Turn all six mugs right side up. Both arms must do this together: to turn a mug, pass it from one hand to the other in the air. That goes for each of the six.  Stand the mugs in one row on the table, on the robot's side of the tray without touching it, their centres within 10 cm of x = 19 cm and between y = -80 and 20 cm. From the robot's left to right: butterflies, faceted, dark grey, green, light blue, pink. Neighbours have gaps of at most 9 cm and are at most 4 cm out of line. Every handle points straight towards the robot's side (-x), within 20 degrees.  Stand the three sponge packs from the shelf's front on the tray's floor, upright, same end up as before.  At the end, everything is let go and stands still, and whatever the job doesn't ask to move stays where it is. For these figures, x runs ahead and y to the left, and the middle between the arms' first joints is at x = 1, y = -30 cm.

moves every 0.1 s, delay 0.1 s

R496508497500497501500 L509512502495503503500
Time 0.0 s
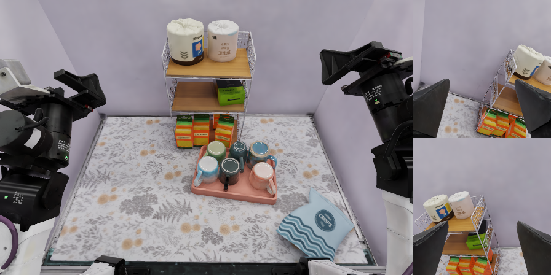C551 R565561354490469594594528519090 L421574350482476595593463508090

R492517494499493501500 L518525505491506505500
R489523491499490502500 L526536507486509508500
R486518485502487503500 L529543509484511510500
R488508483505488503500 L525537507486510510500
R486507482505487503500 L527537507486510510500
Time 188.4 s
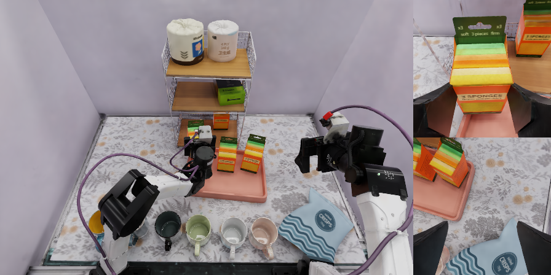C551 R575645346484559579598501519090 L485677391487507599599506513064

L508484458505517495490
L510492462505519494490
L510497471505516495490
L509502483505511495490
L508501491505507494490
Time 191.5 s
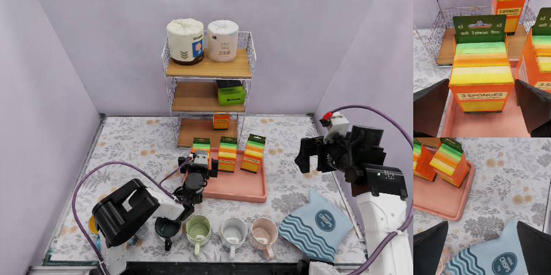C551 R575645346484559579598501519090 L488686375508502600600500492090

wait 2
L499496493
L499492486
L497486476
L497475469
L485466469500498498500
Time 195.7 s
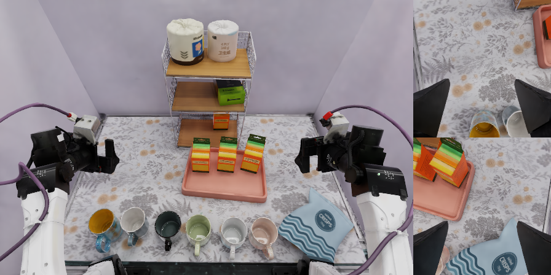C551 R575645346484559579598501519090 L412647350515557580598500481090

L497492493498502500500
L499493494
L501494495
L501493495
L501493496
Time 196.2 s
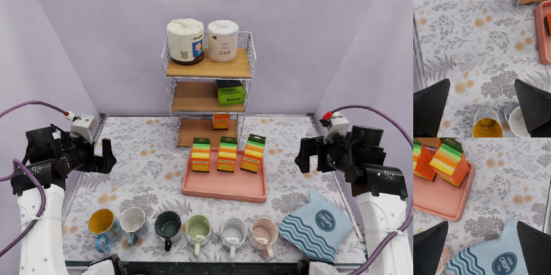C551 R575645346484559579598501519090 L410647349516559579598500480090

L500493496
L500493497
L500496498
L501499499
hold
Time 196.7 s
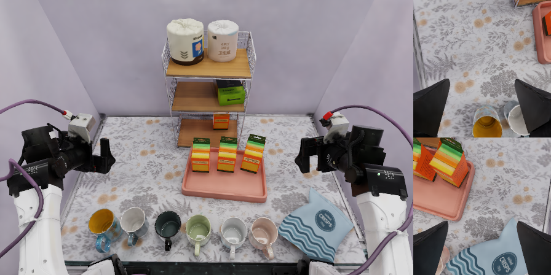C551 R575645346484559579598501519090 L410645348517559579598500480090

hold
hold
hold
hold
hold
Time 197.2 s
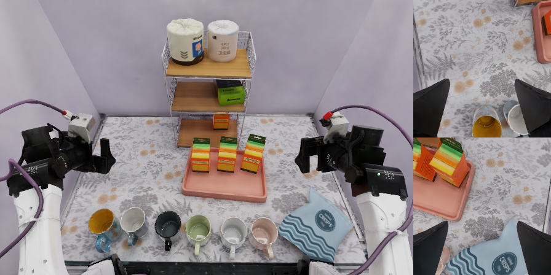C551 R575645346484559579598501519090 L410645348517559579598500480090

hold
hold
hold
hold
hold
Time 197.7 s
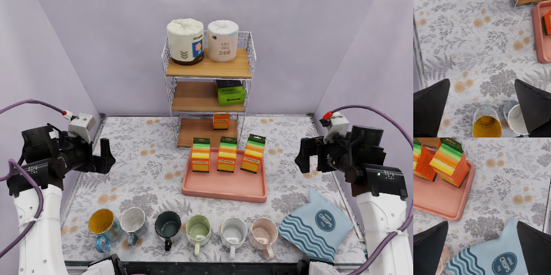C551 R575645346484559579598501519090 L410645348517559579598500480090

hold
hold
hold
hold
hold
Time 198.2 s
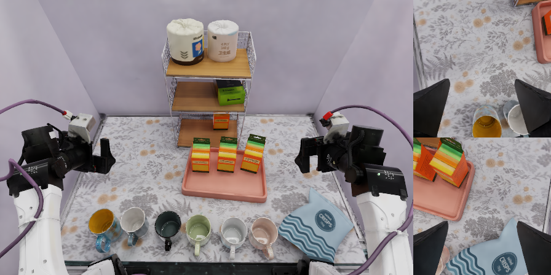C551 R575645346484559579598501519090 L410645348517559579598500480090

done
